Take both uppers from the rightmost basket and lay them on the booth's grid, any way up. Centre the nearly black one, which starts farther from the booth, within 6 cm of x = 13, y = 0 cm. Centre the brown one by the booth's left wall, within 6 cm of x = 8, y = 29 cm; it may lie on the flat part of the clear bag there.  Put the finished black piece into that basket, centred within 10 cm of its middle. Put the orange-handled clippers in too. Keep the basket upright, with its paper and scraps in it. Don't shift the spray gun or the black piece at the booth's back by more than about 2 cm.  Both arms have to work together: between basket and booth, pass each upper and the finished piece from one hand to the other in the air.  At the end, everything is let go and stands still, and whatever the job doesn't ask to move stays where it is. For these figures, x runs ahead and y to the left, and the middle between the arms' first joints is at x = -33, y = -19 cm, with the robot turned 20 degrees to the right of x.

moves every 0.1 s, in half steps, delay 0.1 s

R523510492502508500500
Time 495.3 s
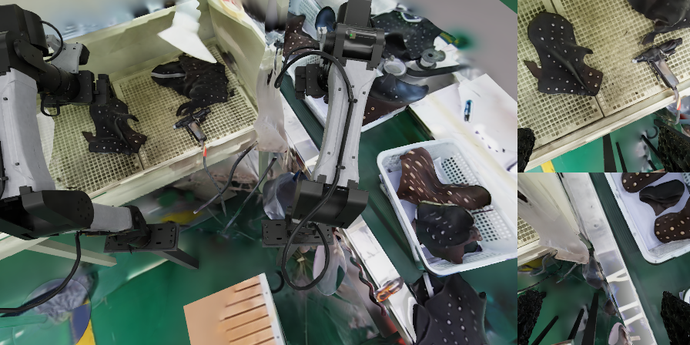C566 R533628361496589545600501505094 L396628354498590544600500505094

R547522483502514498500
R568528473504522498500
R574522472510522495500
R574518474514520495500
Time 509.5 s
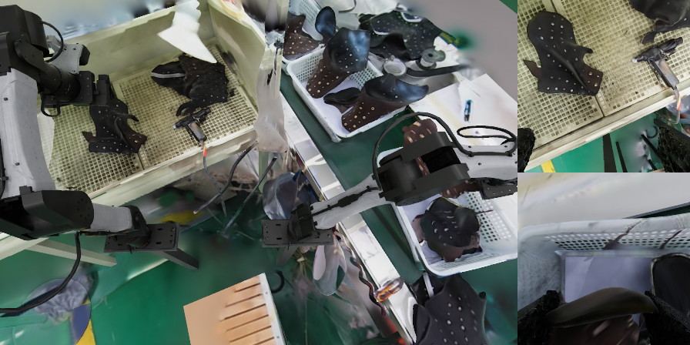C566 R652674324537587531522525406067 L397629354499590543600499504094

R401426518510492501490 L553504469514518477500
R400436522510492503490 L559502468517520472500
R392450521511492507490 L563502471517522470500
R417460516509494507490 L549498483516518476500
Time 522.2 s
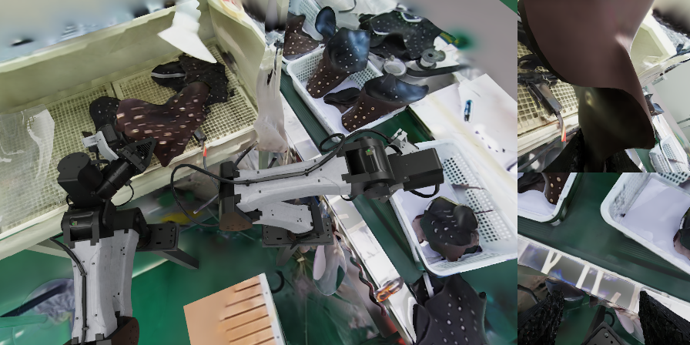C566 R566646313536580547573507432060 L427646337543521588569429483016

R500566464495494527500 L468502497
R496566462497492528500 L472502497500500500490
R496564456497494526500 L468504499498500500490
R500568444495500529500 L450506501500492498490
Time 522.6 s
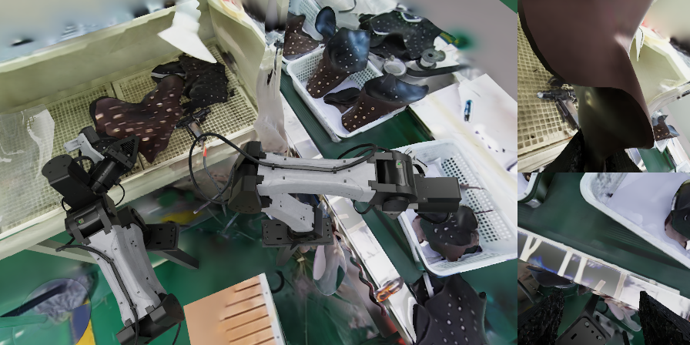C566 R571653305532586541572506431060 L416646339529520594571430493016

R492562461497498526500 L466506499
R492560457496498524500 L466506499502498496490
R495562446494502523500 L462506502502498496490
R499566432492506523500 L442506504504490496490
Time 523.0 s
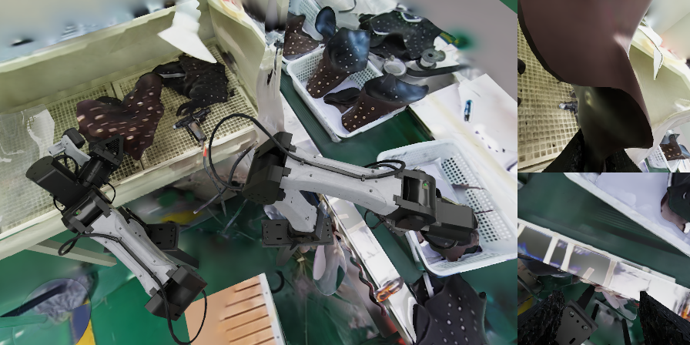C566 R574660296525589537571509430060 L405647340518521596570429503016

R495558448494504523500 L454502505504494498490
R491558449494504521500 L454500503506494499490
R490558443494506521500 L448500503506492499490
R491564431494510523500 L432504503506488495490
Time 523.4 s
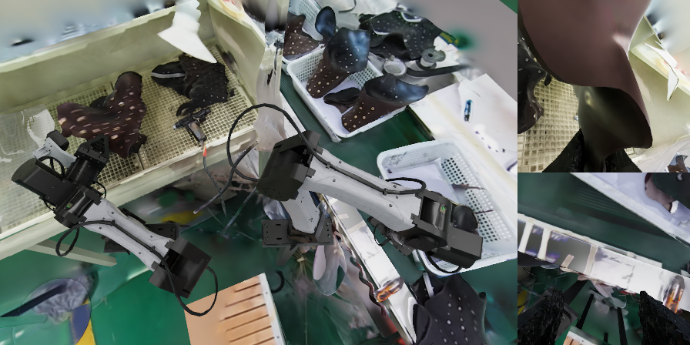C566 R578666286523592531568507427060 L394648340507521597567427511016

R489556447496506522500 L448504503506492497490
R487554447496508521500 L448506501506492495490
R486552443496510521500 L444508500507490493490
R489558429496514521500 L427514497505486489490
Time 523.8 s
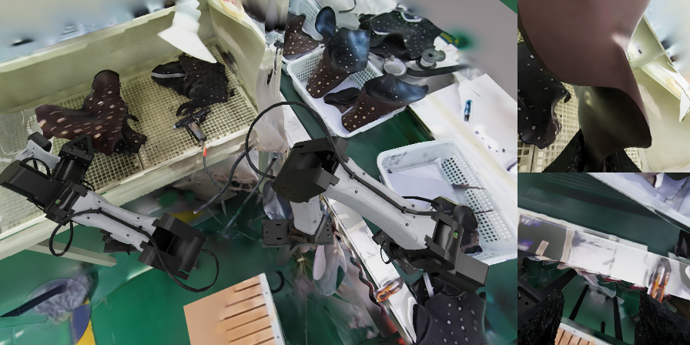C566 R580672276520595525565506424060 L383648340496520598565426518016

R486548445498510518500 L446516499505490489490
R490542443495512515500 L447516497505490487490
R492538439491514513500 L441516494505488487490
R494544424491518513500 L425520490505482485490
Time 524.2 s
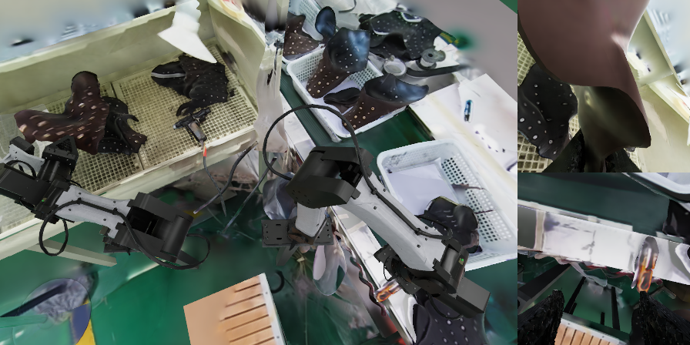C566 R581679265517597519560505420060 L371649340488520597559423523016

R492538442493516513500 L443518494503488490490
R491532451495514511500 L441514492503486490490
R490528457495512511500 L435510489503484492490
R489532453495516511500 L416512484503480490490
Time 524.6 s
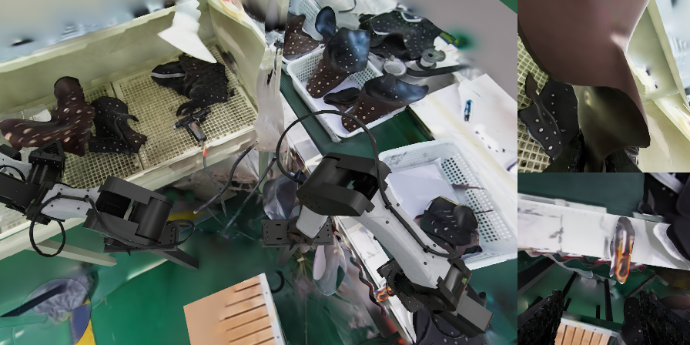C566 R583683255517598511554500416060 L361653339481521596550418528016

R486528465499514510500 L433506489501484492490
R484522483503510510500 L435504489501484494490
R482516498505508512500 L430508487501484492490
R480516504507506511500 L416518480501480486490
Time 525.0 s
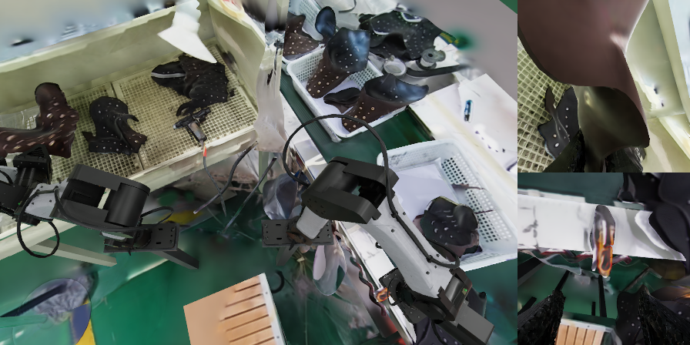C566 R584685249518598506551496414060 L350655337474522594542415532016

R479516506509506511500 L434518483501484488490
R479516508509506511500 L438520484501484488490
R481514506509506511500 L436524484501482486490
R483510508507504509500 L422534480500480482490
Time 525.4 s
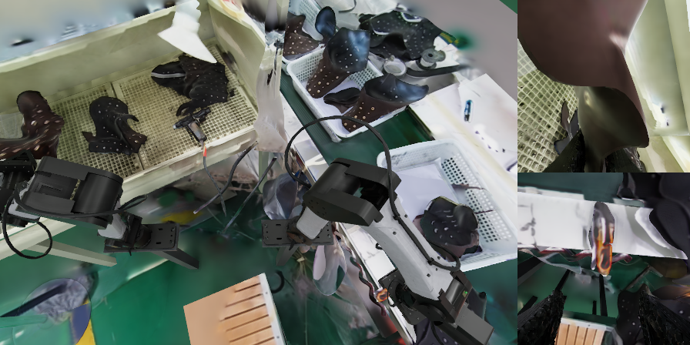C566 R583686249517598506550497414060 L338659334467525591532412536016

R485504510507504507500 L440526482499484486490
R487500509505504506500 L454538487499486488490
R491500509 L467546491499490492490
R494500505 L473552493501492492490
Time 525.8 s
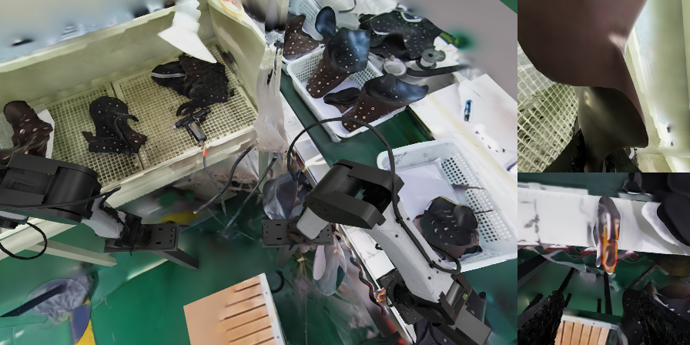C566 R582687249514599508549500413060 L329664332461529587522411539016

R496500502 L483552494501496494490
L493544495
L502542496
L508544497
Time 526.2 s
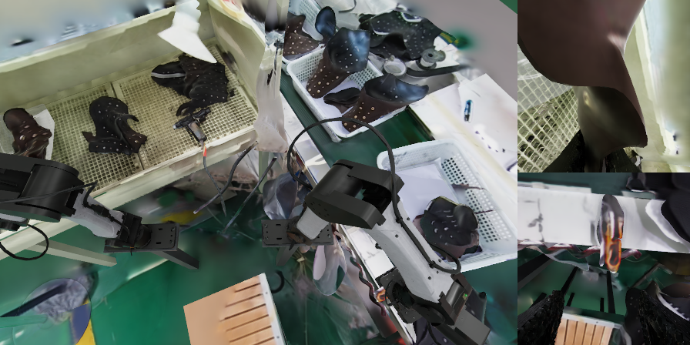C566 R581687250513599509549502413060 L325670332459530586520411540016

L514542497
L514540497
L516540496
L516540496499500494490
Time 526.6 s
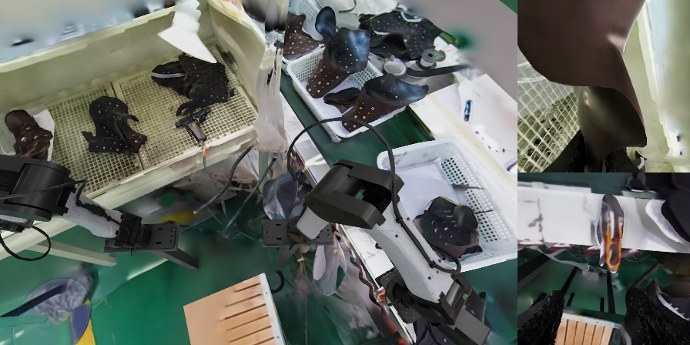C566 R581687250513599509549502413060 L324673332459529586521411540016

L518542496499500492490
L518540496499500492490
L516536498499502492490
L518534498499502492490
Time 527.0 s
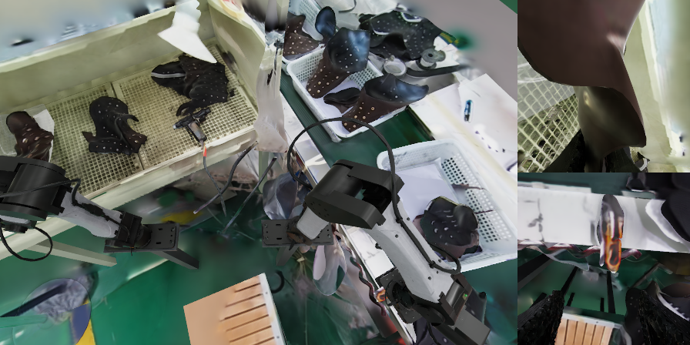C566 R581687250513599509549502413060 L324675332458529586521411540016

L520532498499502490490
L520532498499502490490
L520532498499502490490
L520532498499502490490
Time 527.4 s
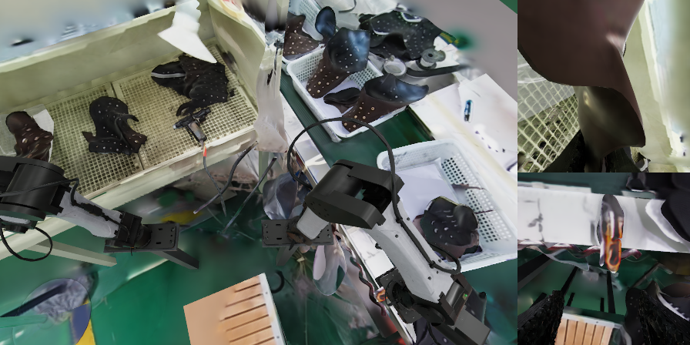C566 R581687250513599509549502413060 L324675332458528586522411540016

L520530498499502490490
L518528498499502490490
L516526498501500488490
L512522497501500490490
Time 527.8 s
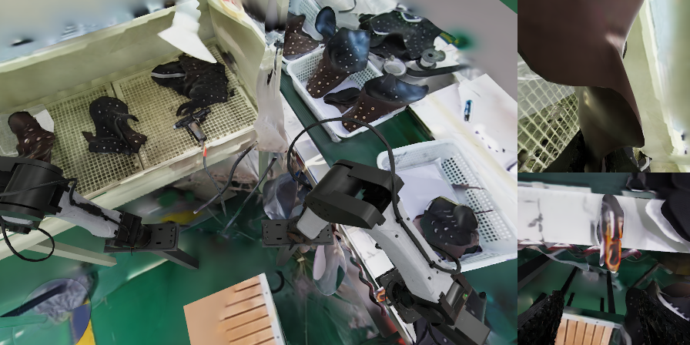C566 R581687250513599509549502413060 L325676332458528586523411540016

L510516497499500490490
L504510498499498492490
L504508500499498494490
L502506500499498494490
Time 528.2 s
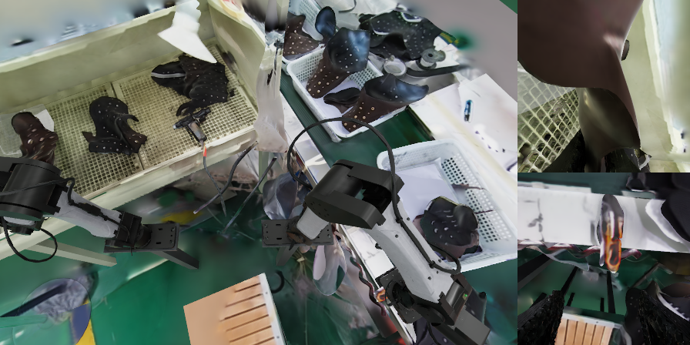C566 R581687250513599509549502413060 L326678331459529587521411539016

L502506500
L500504500
hold
hold
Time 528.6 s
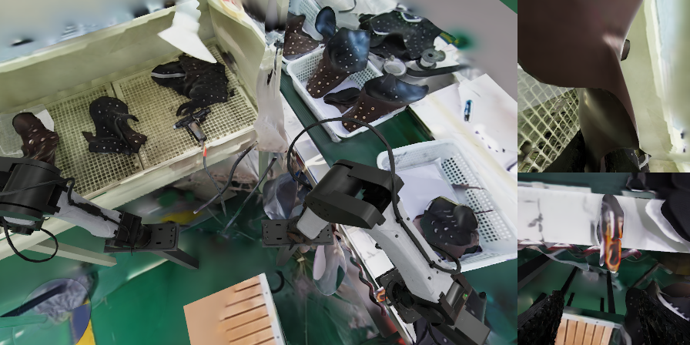C566 R581687250513599509549502413060 L326678331460529587520410540016

hold
hold
hold
hold
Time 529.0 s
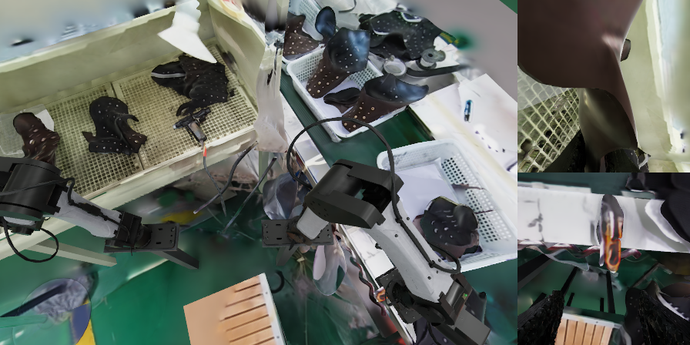C566 R581686250513599509549501413060 L327679331460530587519410539016

R512520503 L498498498500500500530
R523540506500502500500 L498498498500500502530
R537564508 L498496500500500504524
R549582509500506500500 L496486502501502510500
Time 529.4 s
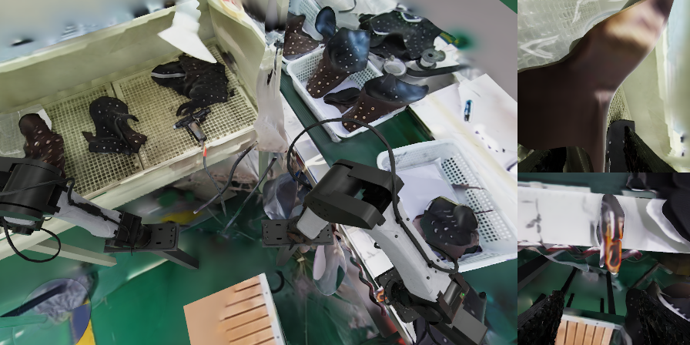C566 R582689250513599509548501412060 L327681331460532586514410541044

R545568506500506500500 L494484505501504512500
R538558500498506498500 L504472483501504512500
R536550496498506496500 L513460465501504512500
R528558499 L529448449499504512500
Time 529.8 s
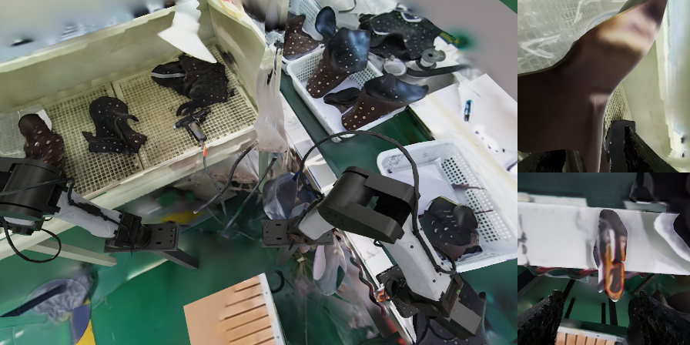C566 R586697252513599509547502412060 L327681330460533585513410541045

R524564504 L547440449499510512500
R522562504 L571458487488518519500
R522560504 L589480521478524522500
R520544502 L597498548469526527500
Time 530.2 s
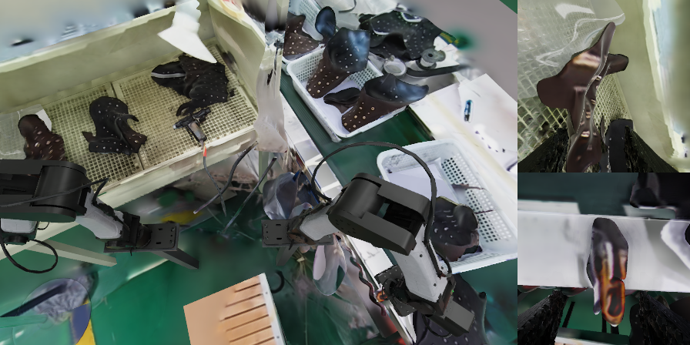C566 R588705252513599509546502411060 L331673321455532583520413545045

R516530502 L592506557463524530500
R514518501 L580512552459518532540
R510516503 L571514545457514532540
R507518505 L567516542457512532531
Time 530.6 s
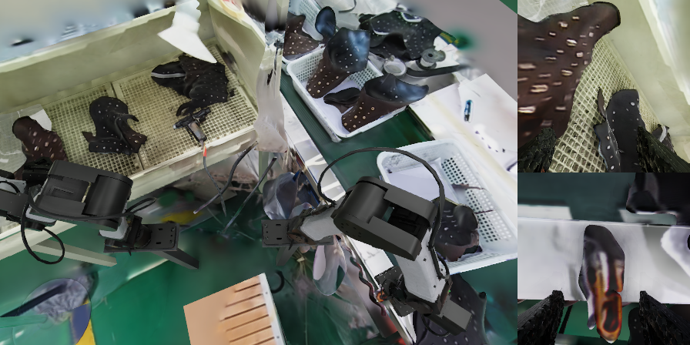C566 R589708252514599508545500411060 L346672331461539584539425553074

R505514506 L564518538457510532510
R502510504500500502460 L562520536455508535505
R502504502500500500460 L560520534455506535500
R500502500500500500460 L555518531455502537500
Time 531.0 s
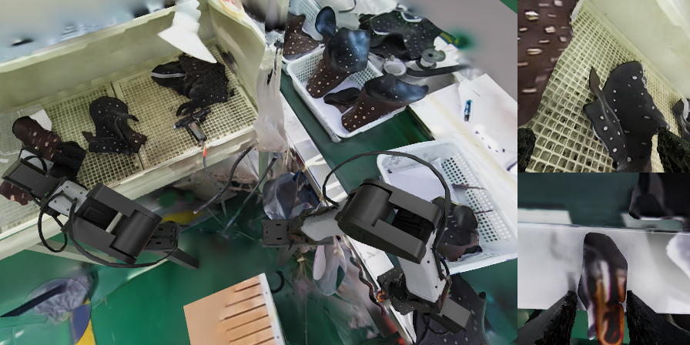C566 R590710252514599508546501411038 L359673341464548580557444560093

R498502500500500500466 L549518527455500537500
R498502500500500500466 L545516526456498539500
R498502502500500500466 L541512524456496541500
R498480504 L535500527458496544500
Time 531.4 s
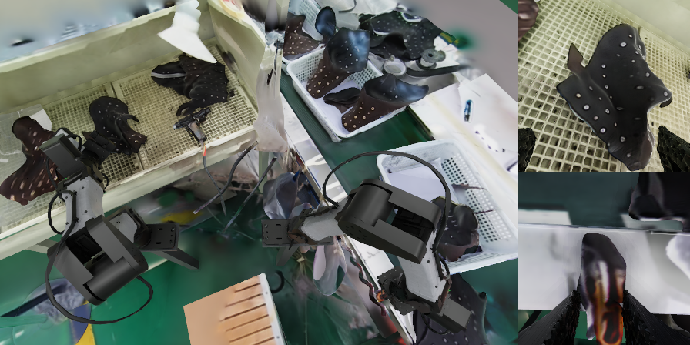C566 R590710252514599508545501411035 L373677349465558573571466561093

R499458506 L527486531462496546500
R503428508 L522474536468494545500
R505400512 L522470538472494545500
R509400505 L509470525482492536500
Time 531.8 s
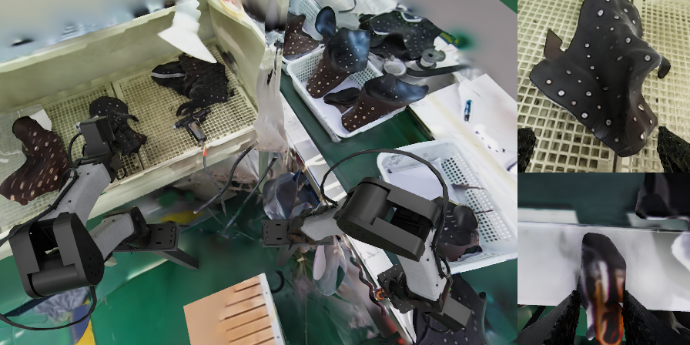C566 R590707253513599509546502411035 L383680356459566563581494559093

R507402505 L506472521483492532500
R497416510 L506474519485492528500
R495420511 L515476525486496525500
R497424508 L514476521488496523500
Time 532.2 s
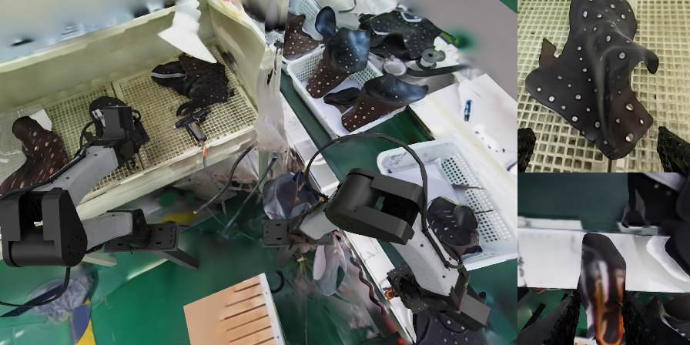C566 R592697254514599508546501411035 L388680361452567556582512556093

R497430506 L508476515492494521500
R497438506 L505476514492494519500
R497442506 L503476514494496517500
R498444504 L503476512495496515500
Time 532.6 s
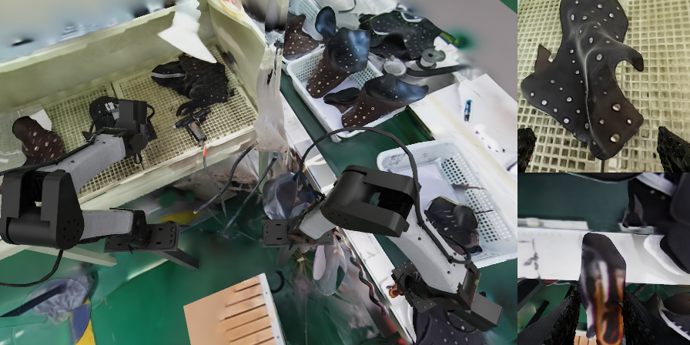C566 R592691255513599509545502411035 L392680363448567553582522553093

R500444502 L503478512495496515500
R502444502 L505480512495496515500
R502446502 L507480511495496513500
R500450502 L503478508497496510500
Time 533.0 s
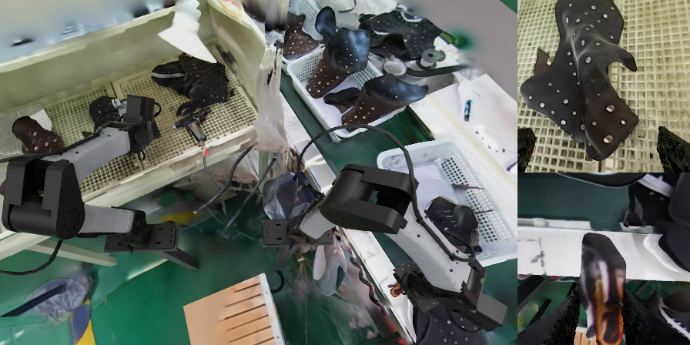C566 R592688255512599509545503411035 L394680365446567550581528551093

R500456500 L496478504501496510500
R500460500 L492478503501496508500
R502460498 L494480501503496508500
R502460498 L494480503503496508500
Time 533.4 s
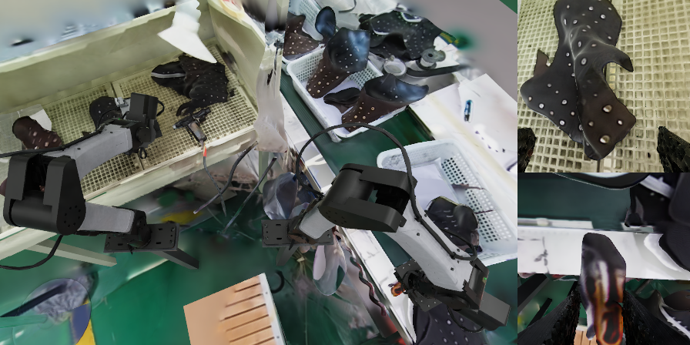C566 R591688256512599510545503411035 L394679366445567550581529551093

R502460498495500494490 L494480503503496508500
R502466498 L494482503503496506500
R500482500 L496486502
R498496502 L498492500
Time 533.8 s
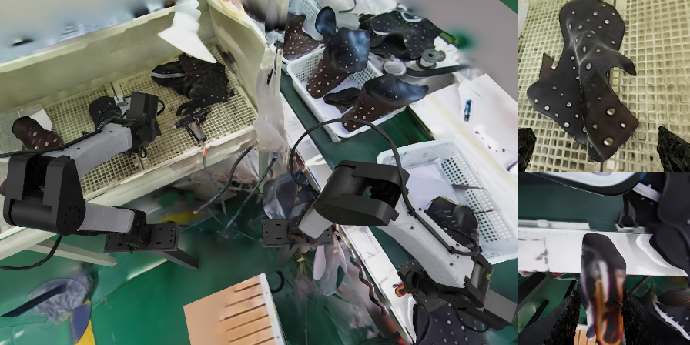C566 R592683255515599508545500411035 L394678366442565549580531552093

hold
hold
hold
hold
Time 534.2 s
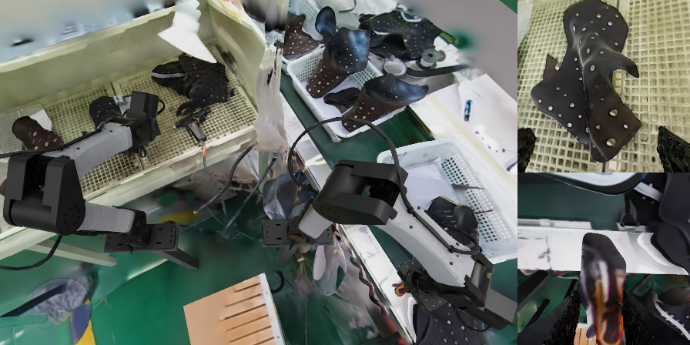C566 R591682255514599508545501411035 L393677366441565549579532553093

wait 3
R510494523502502498490 L495520507
R521484546504504496490 L485540514500500500500
R529476567503506492490 L482556516500502502500
R532466575505508489490 L477568514
R530464577505512487490 L477568512
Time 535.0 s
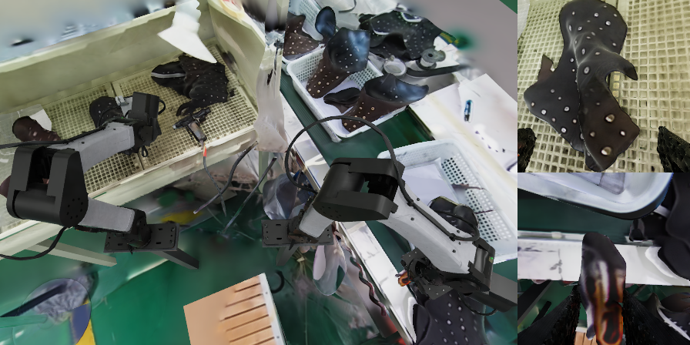C566 R595681263515598508546500411035 L392681368441564549578532553093

R530466579507514489490 L482554516
R530466581509514489490 L487546515502506500500
R532466579509514487490 L493542513502506498500
R525472552507514489490 L497536508500506498500
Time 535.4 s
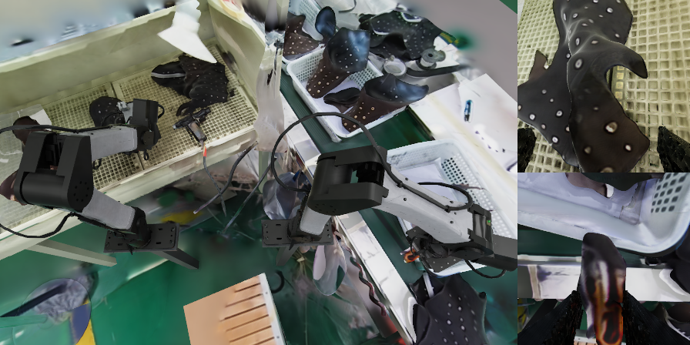C566 R599676276519598510545500410035 L389688369439563548577534554093

R529468551505514487490 L496538504500506496500
R536464555505514485490 L494540501498506496500
R541460570504512483490 L494546499498506496500
R533466551505510485490 L496540496498506496500
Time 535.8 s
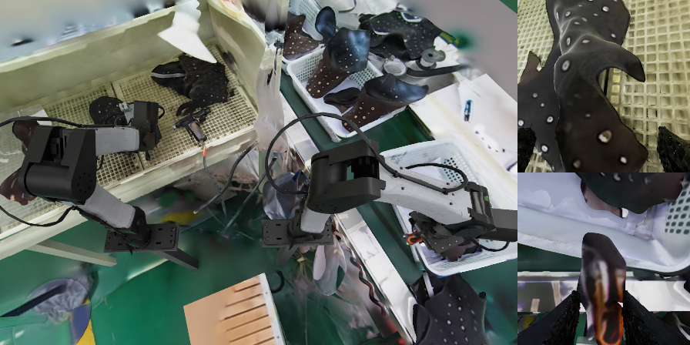C566 R602674285521597511541501409035 L389690371439562549577533554093

R535464547503514486490 L498538498498506496500
R539462550502514484490 L496538500498504496500
R547458566502514482490 L496544498498504496500
R539468550502510484490 L496540496498504496500
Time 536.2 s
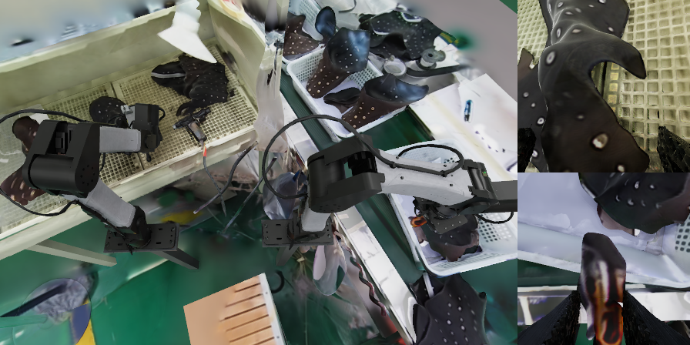C566 R606669297525596512539502408035 L388694372439563549577534554093

R543472546505514485490 L497528494498506496500
R547472550502514484490 L499524494498506496500
R557468565502514482490 L499524492496506496500
R558470575504512483490 L499524490496506496500
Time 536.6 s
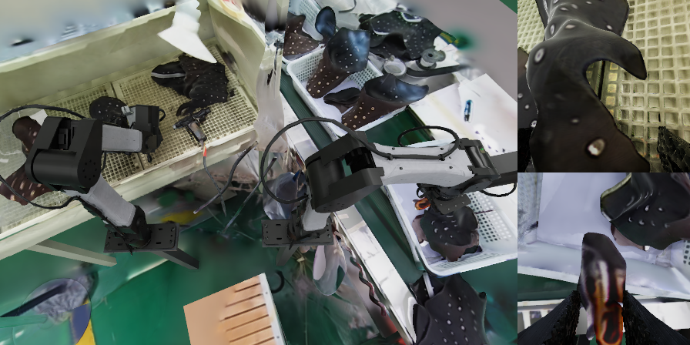C566 R608665305529595513536502407035 L388696372439562549577533554093

R559474566504514483490 L499524490496506496500
R550484539503514486490 L501524490496504496500
R540492516501512488490 L503522490493504495500
R534496501501510490490 L505520489493502495500
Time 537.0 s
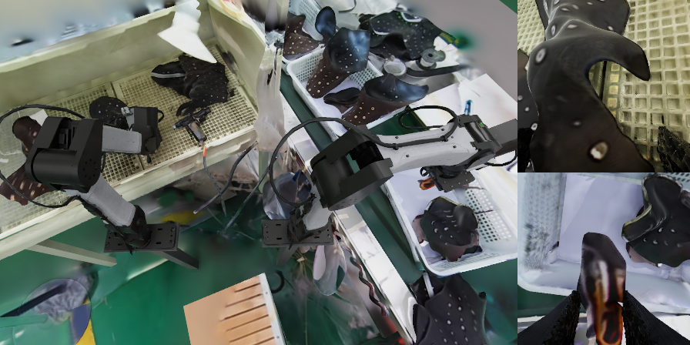C566 R613660317534593514534502406035 L387696372439561551578533554093

R534498497501506490490 L505518489493502495500
R532498499501504490490 L505518489494502497460
R532498499501504490490 L505518489494502497460
R528496501501502490490 L509518491493502495460
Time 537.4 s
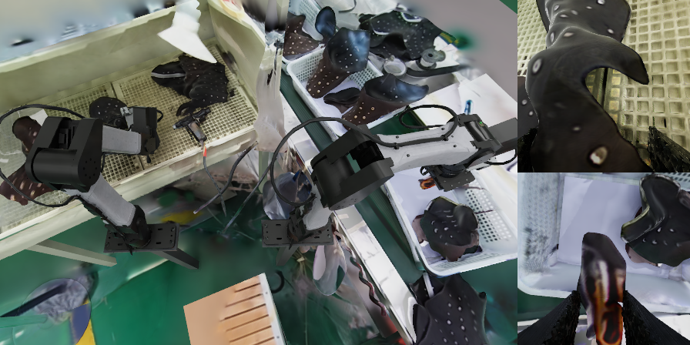C566 R613660317534593513532502405035 L386696372438560551577533554068

R522496500501502492490 L509514491493502495460
R514494501 L514516495493504493460
R508496499 L518520494489508493460
L518522494489510495463
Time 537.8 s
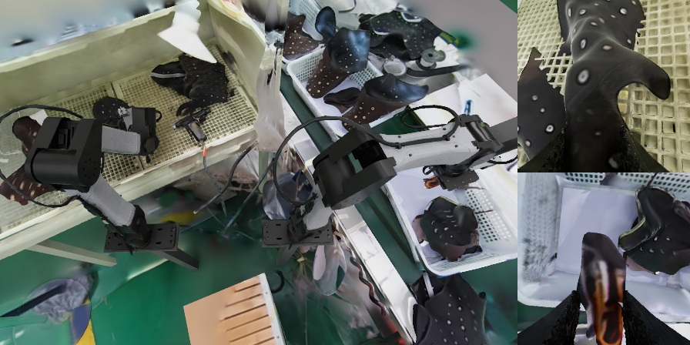C566 R617660318538591513532501405035 L385695372436559550575532558037

L518522494487510495465
R498502498 L518522494487510495466
L518522494487510495467
R498502498 L518522494487510495468
